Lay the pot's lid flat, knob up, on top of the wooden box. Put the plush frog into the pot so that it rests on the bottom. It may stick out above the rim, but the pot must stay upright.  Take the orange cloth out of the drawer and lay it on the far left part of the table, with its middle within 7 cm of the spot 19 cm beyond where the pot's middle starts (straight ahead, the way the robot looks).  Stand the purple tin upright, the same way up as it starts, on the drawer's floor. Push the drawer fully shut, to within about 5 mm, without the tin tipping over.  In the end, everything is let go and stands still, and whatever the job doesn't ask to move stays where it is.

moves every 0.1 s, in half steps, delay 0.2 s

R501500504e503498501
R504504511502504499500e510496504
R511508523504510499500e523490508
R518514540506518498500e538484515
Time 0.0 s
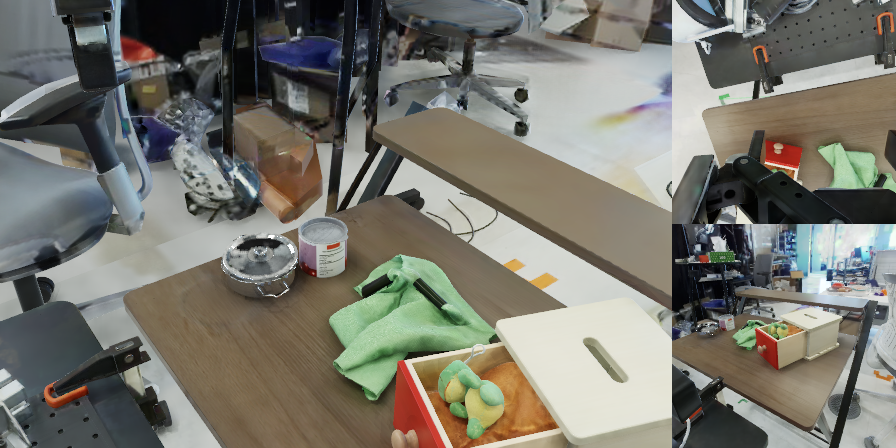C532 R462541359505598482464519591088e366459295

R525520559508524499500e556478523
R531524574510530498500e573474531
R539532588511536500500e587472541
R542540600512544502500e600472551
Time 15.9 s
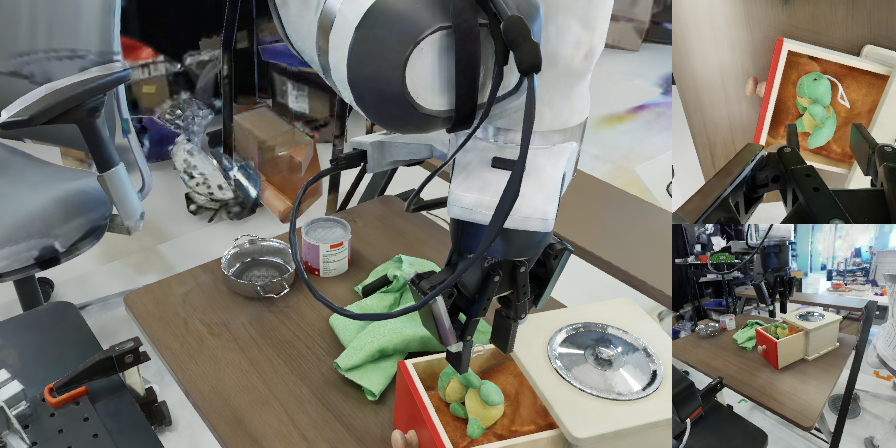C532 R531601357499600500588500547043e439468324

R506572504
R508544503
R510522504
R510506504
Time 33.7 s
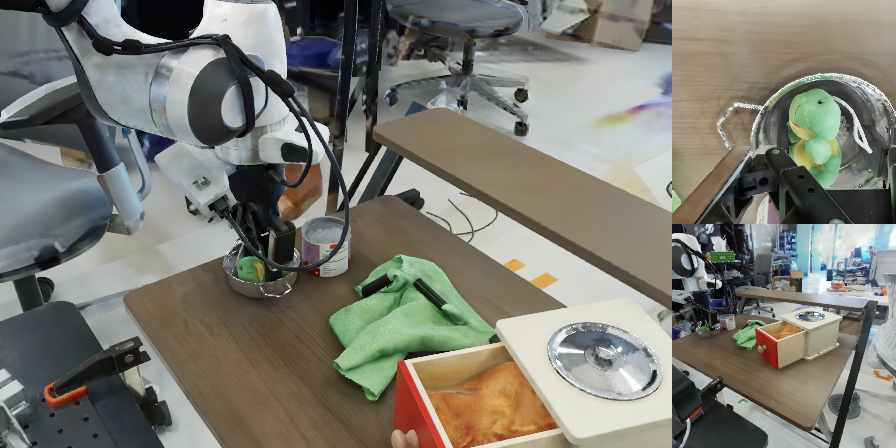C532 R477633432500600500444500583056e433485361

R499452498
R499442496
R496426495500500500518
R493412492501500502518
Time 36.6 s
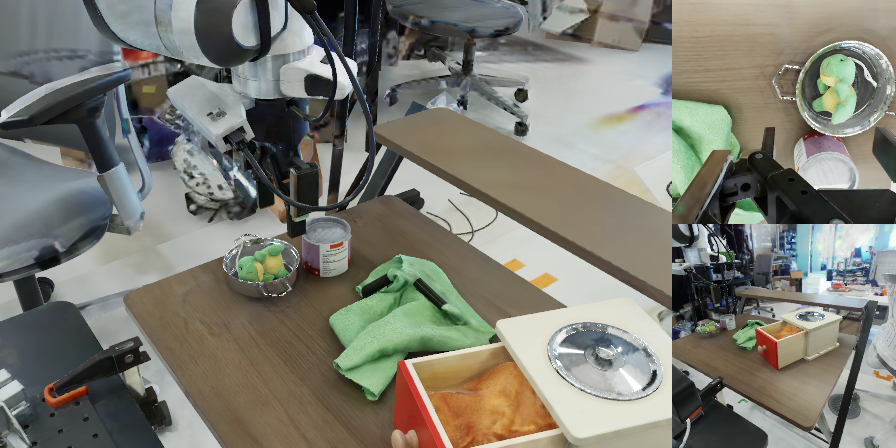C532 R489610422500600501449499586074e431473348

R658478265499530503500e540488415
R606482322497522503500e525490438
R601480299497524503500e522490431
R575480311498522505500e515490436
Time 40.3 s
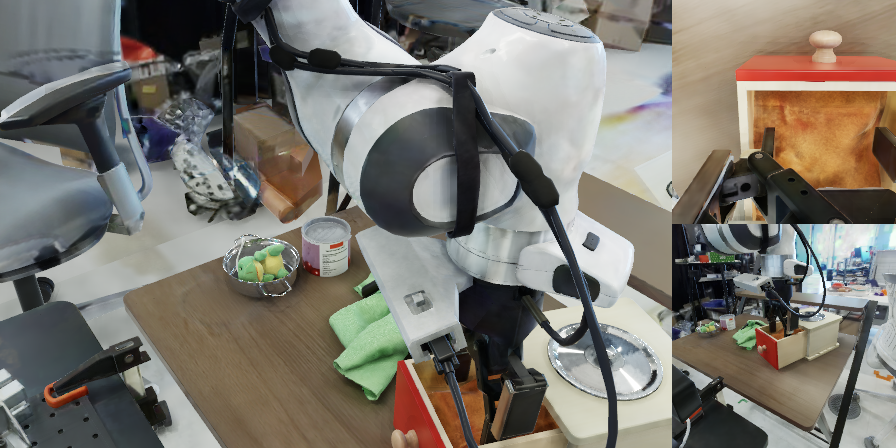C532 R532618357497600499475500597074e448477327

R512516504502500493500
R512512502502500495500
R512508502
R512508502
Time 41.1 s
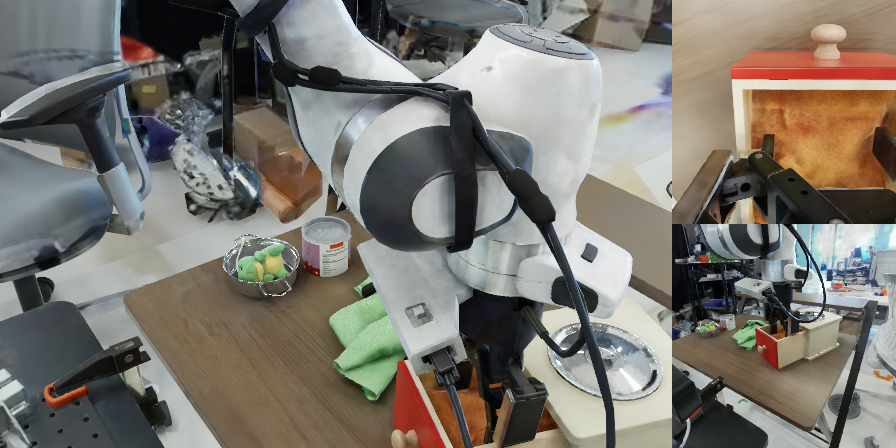C532 R533620357499600500475500597074e450478328

hold
hold
hold
hold
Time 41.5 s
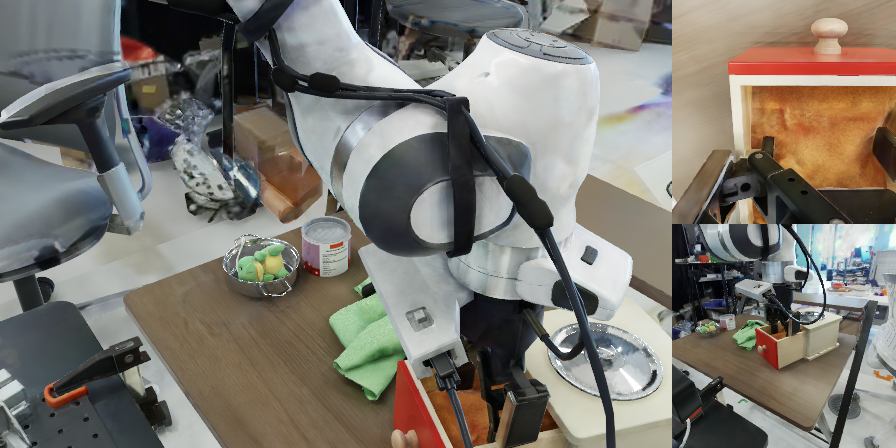C532 R533621358500600500475500597074e450478328

R497500499500500500486
R498500501500500500486
R496500501500500500489
R496500500500500500493
R496500500500500500493
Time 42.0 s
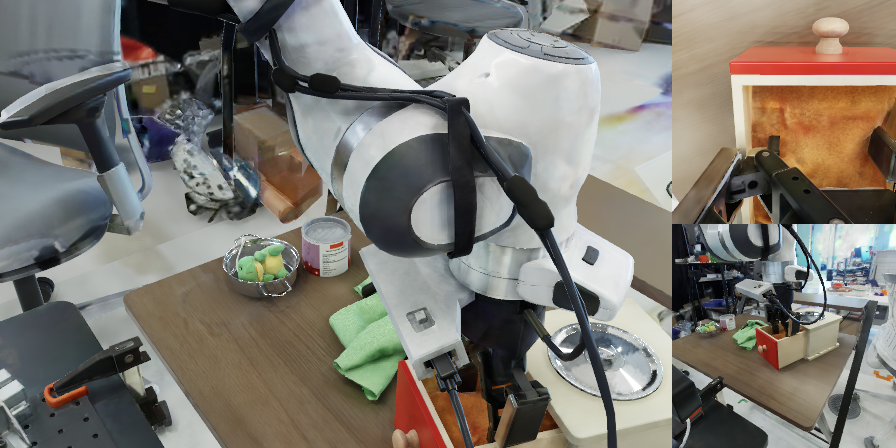C532 R534621358500600500475500597067e450478328

R496500500500500500493
R496500500
R496500500
R496500500
R496500500
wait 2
R488492498
R481484495
R469482493
R464482491
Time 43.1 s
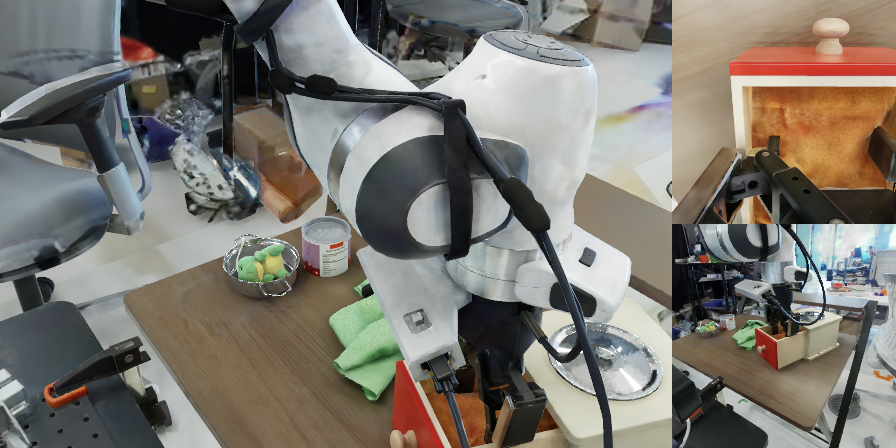C532 R533621357500600500475500597067e450478328

R468474491
R476468493
R490452496
R499440498
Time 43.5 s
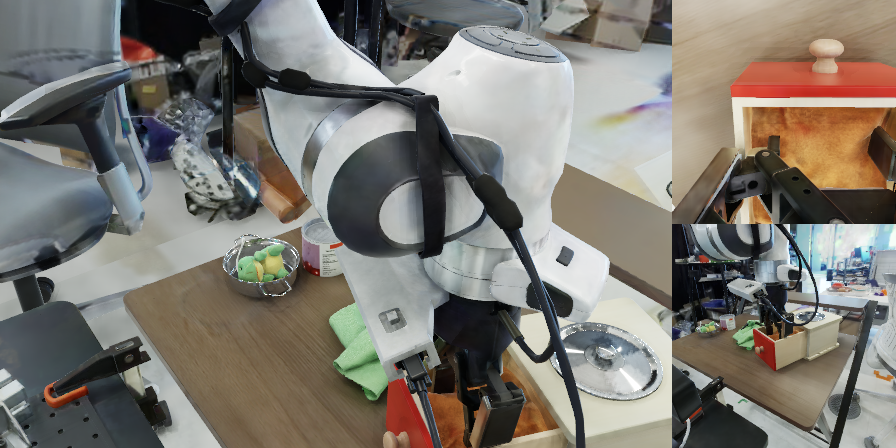C532 R528620356499600500475500597067e447475327

R502426499
R501418497
R497400497
R497386497
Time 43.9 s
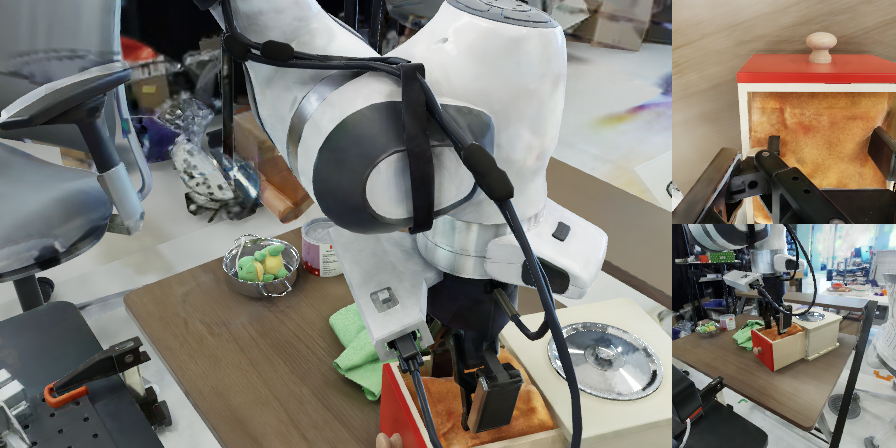C532 R528614356501600501475499597067e443472325

R494384496
R494388496
R494420496
R495452498
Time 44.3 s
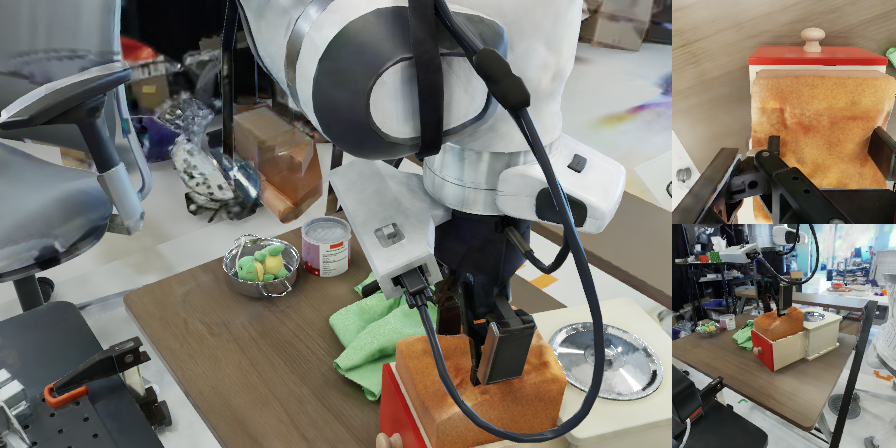C532 R528600356502600501475500597067e436466323

R495476498
R495490498
R497492499
R500490500
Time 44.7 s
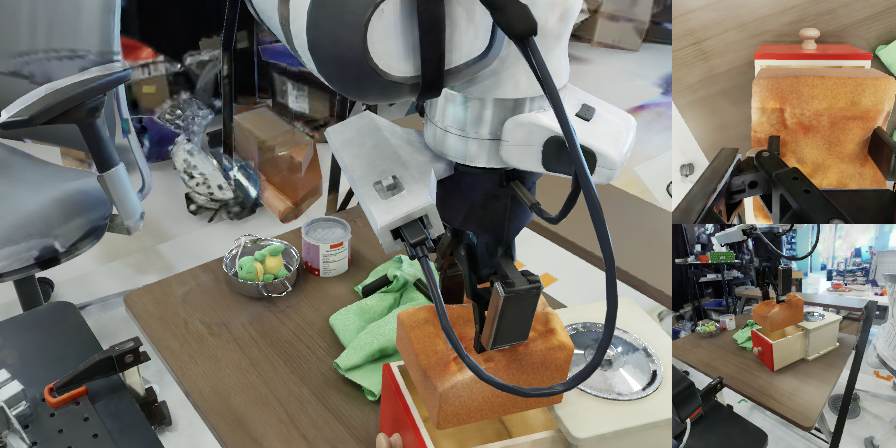C532 R527593356502600501475500597067e432464322

R502488499
R504488500
R505490502
R505494502
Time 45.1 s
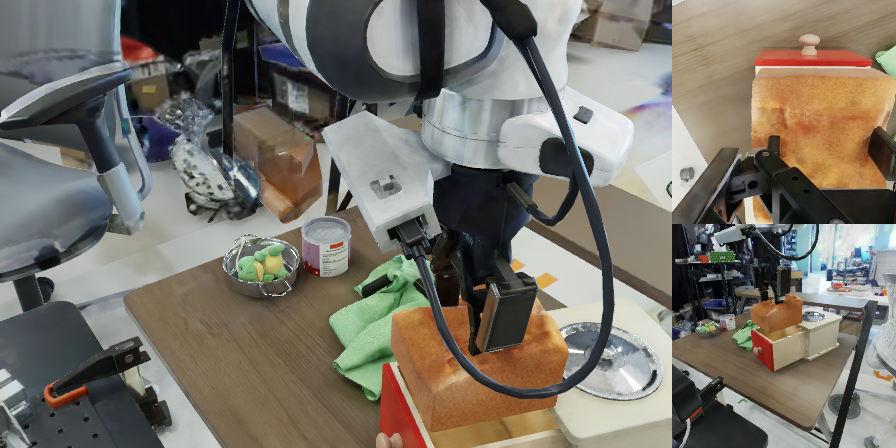C532 R527593356500600500475500597067e432464322

hold
hold
hold
hold
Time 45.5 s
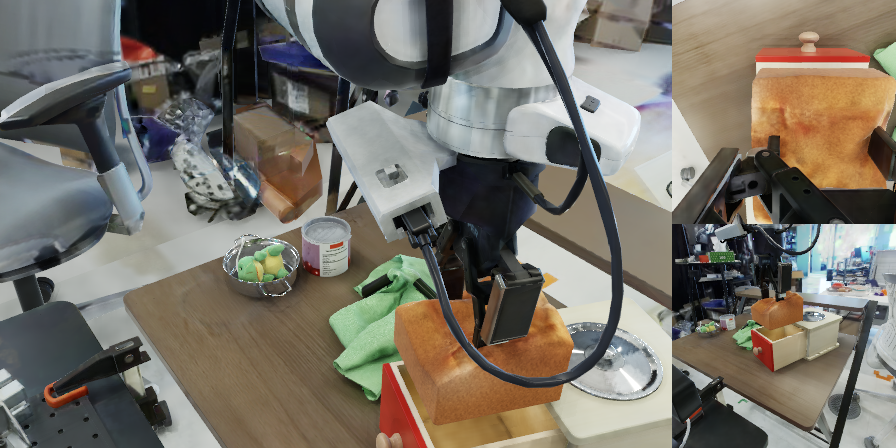C532 R527592356500600500475500597067e432464322

R503502514e507504506
R511504549500494500490e516514519
R522504605500488500490e531528541
R527510672500482500490e549546569
R525518731498478501490e560566597
R512528775498474501490e562586619
R512530704498480501490e551572596
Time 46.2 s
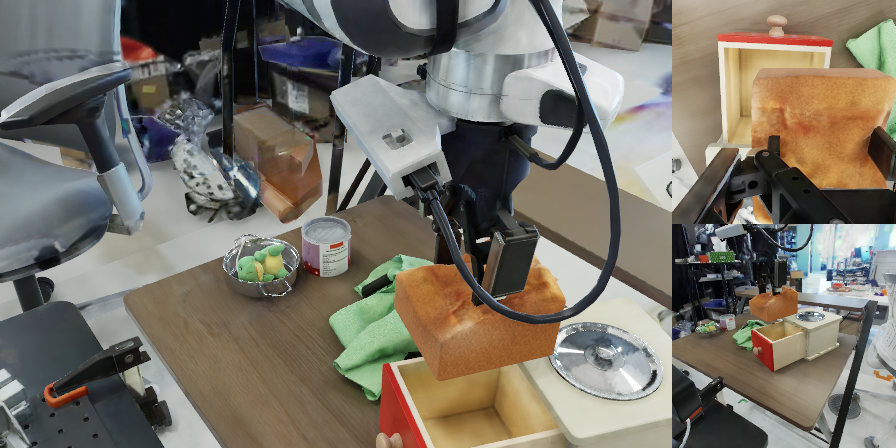C532 R528590371500600501470500595067e434466327

R497536714498478501490e544584605
R478540726496476501490e532596614
R451540756497474499490e519608630
R460536697497480499490e513588603
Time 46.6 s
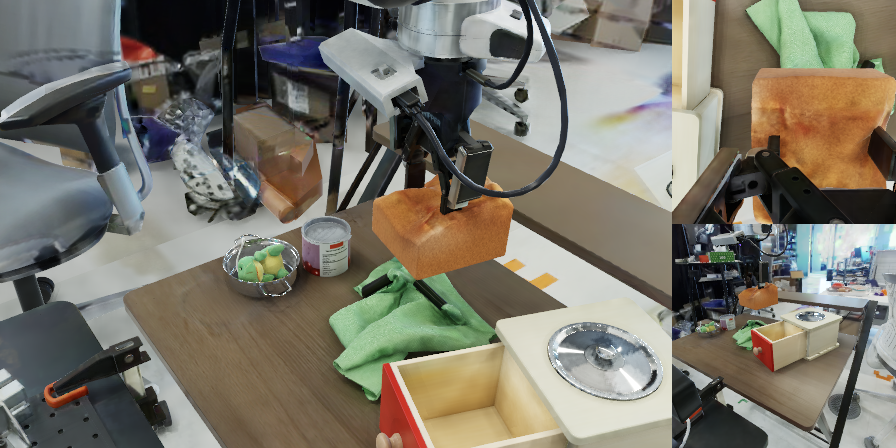C532 R525592407500600501458499591067e439475341

R443540688497480499490e501592601
R443540665497482499490e496590592
R443536650497484497490e492586583
R456532617497488497490e492572566
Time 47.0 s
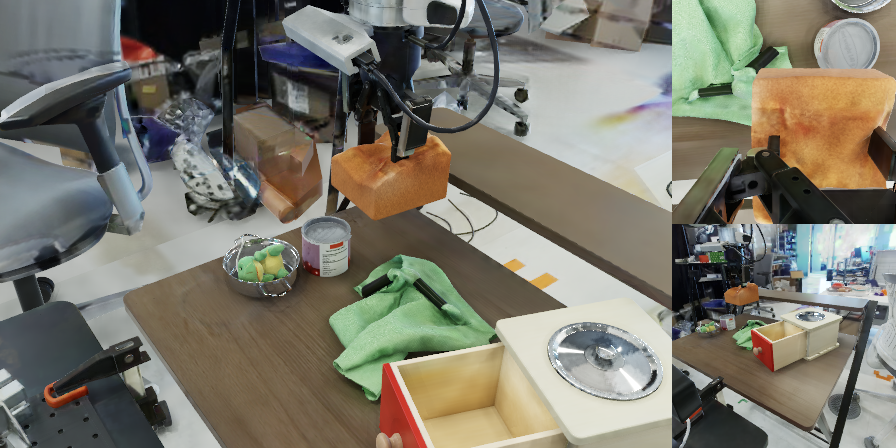C532 R514595439499600501448499585067e439485356

R481526570497492497490e496552545
R505522530499496496490
R519516505
R521514498
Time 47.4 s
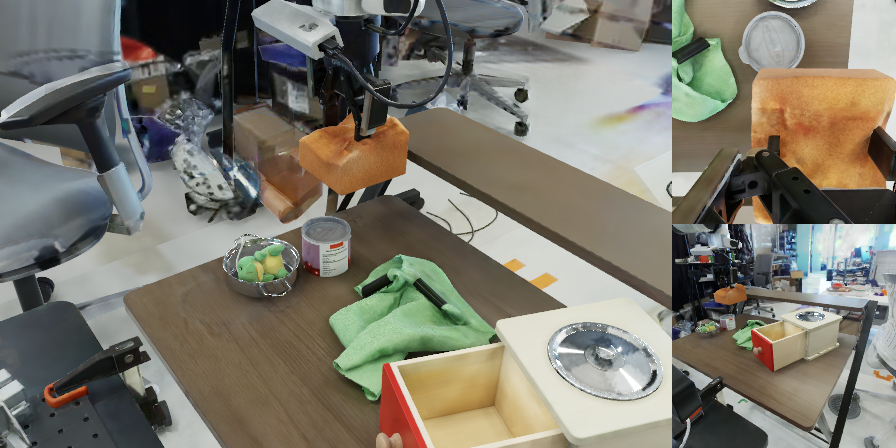C532 R504598456498600501443498582067e437493364

R514512499
R509514501
R507514502
R504510500
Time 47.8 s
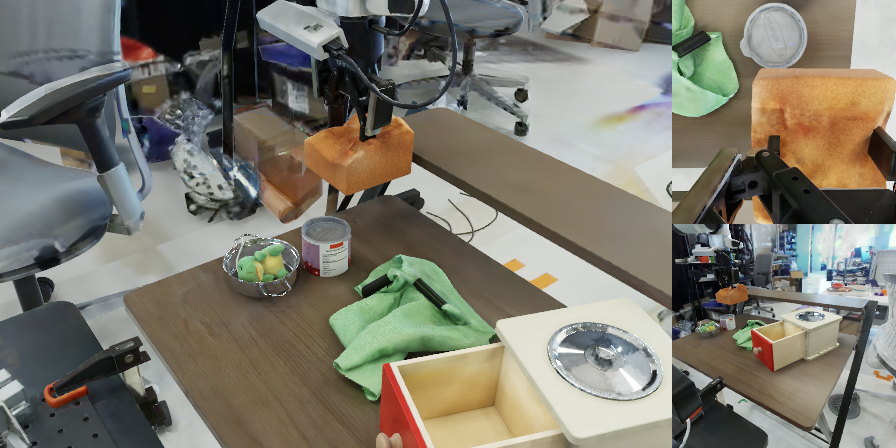C532 R506598456499600501443499582067e438494365

R503506503
hold
hold
hold
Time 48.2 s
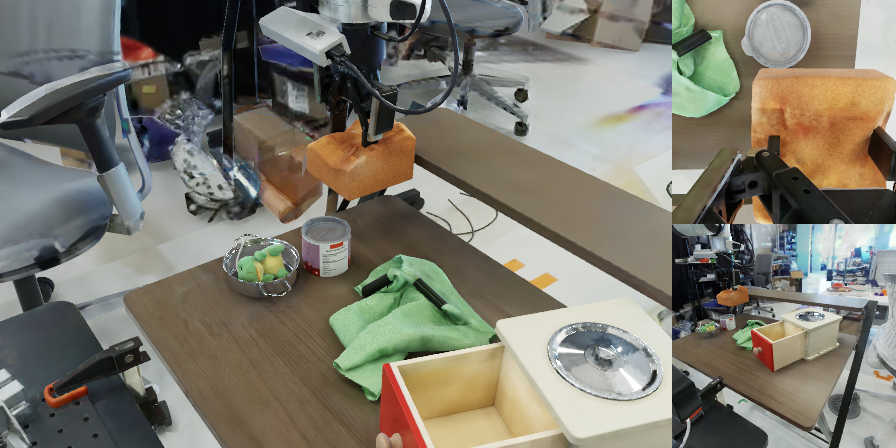C532 R507600456499600500443500582067e438496365

hold
hold
hold
hold
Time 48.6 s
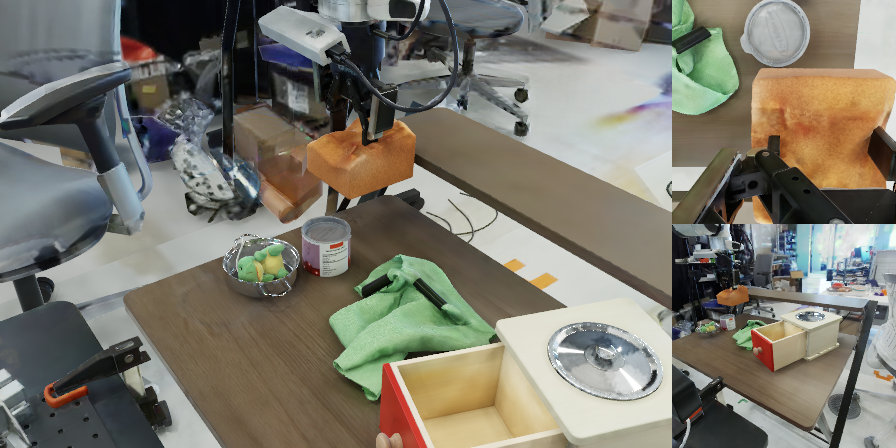C532 R507600457500600500442500582067e438496366

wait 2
R502516499
R505530502
R508544503
R512550508
R514548514
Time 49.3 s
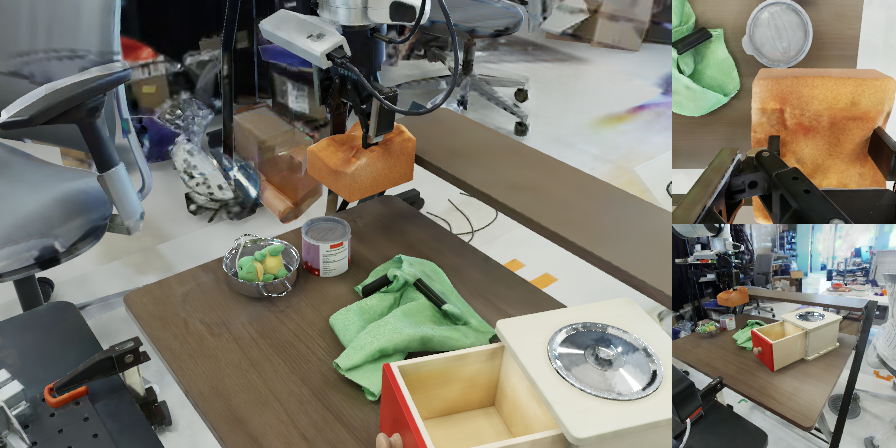C532 R507602456500600499442500582067e438497366

R517542517
R517538517
R517536517
R517536517
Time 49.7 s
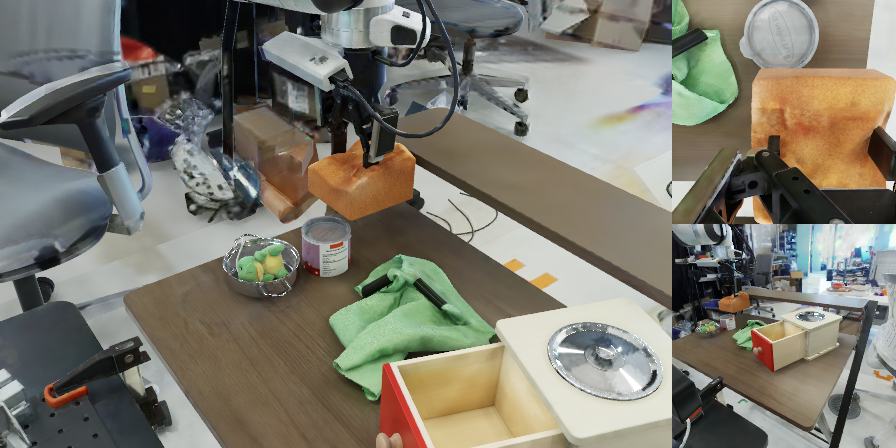C532 R507608456499600498442501582067e439501368

R517538517
R515540516
R515540516
R514542514
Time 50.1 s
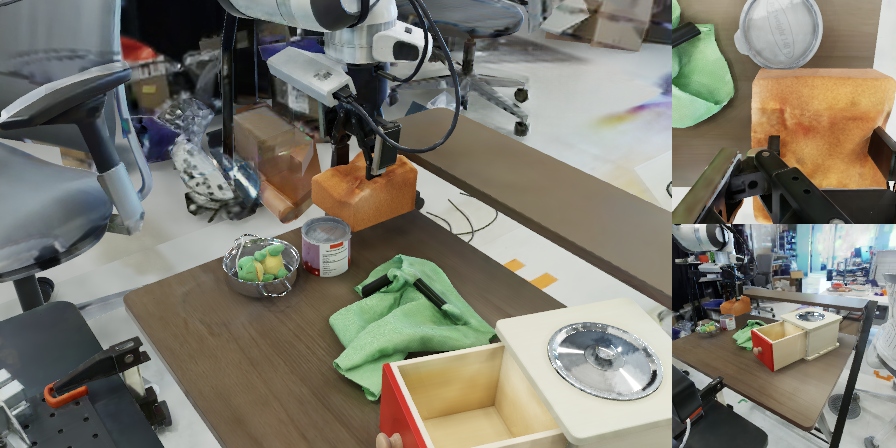C532 R509613457499600498442501581067e440505369

R513544512
R513544510
R511544511
R510532509
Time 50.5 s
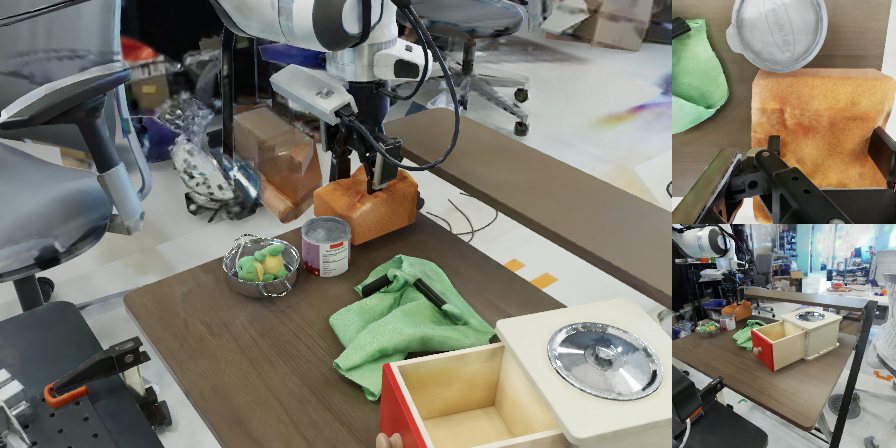C532 R509619458499600498442501581067e441509370

R510518509
R510508509
R510504509
R510504509504500499521
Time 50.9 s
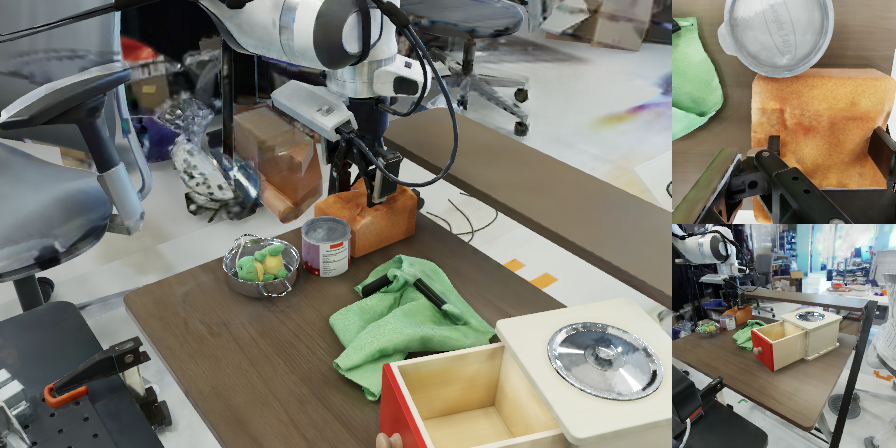C532 R509624458500600498442501581067e442512371

R507504506502500499521
R504504505503500501520
R501504504503500501511
R498472501
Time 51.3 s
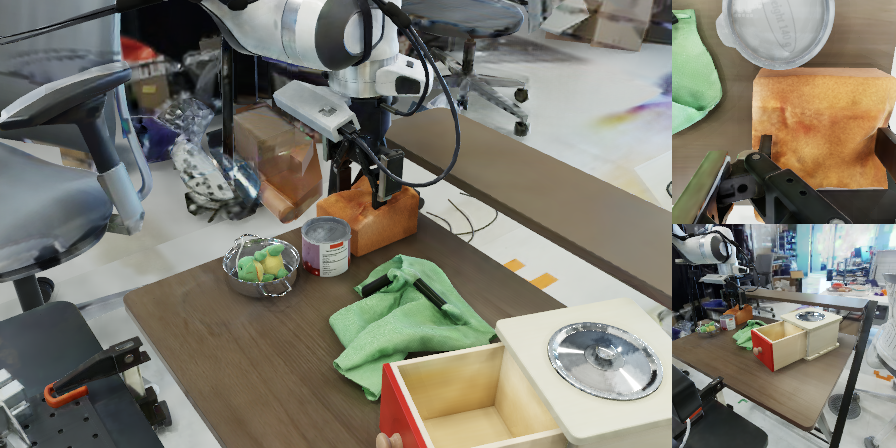C532 R510624458500600499442501581081e442512371

R494442500
R490418496
R481400486
R466418462496516506500
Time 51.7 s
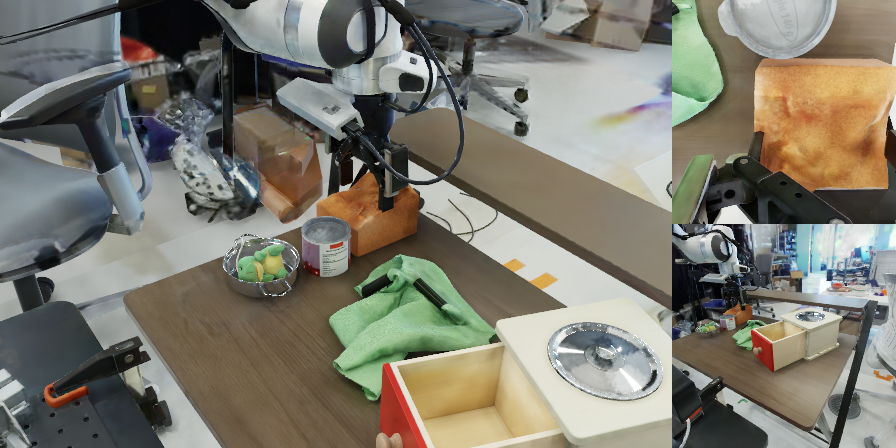C532 R512622460502600501442500581088e442511370

R450442440494532507500
R437468422495546509500
R430484411494552507500
R443488428496540506500
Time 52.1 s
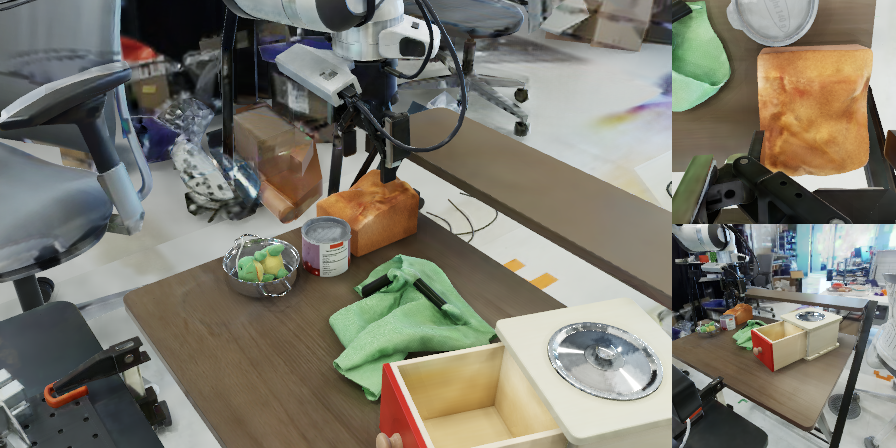C532 R512611459502600502448499585088e441504368

R444488430497538503500
R447486437499538503500
R448486439499538503500
R453486448499530503500
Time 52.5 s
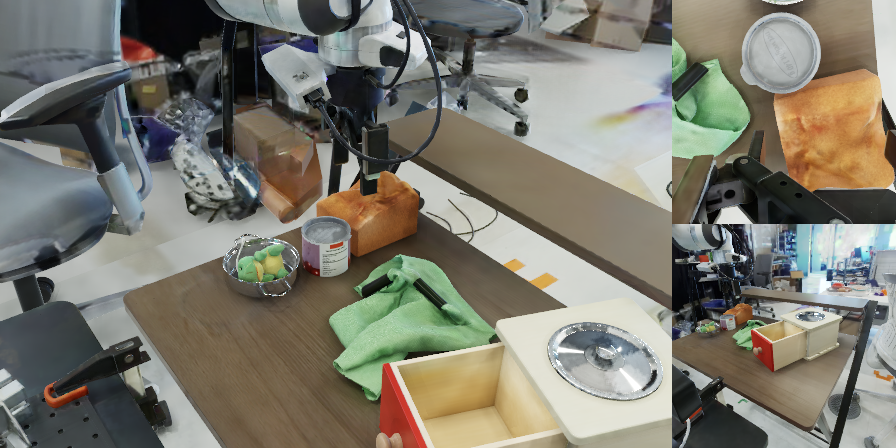C532 R507611451501600500464500593088e438496366

R457484452499526503500
R461484457499524503500
R464486458499524503500
R466486462499524503500
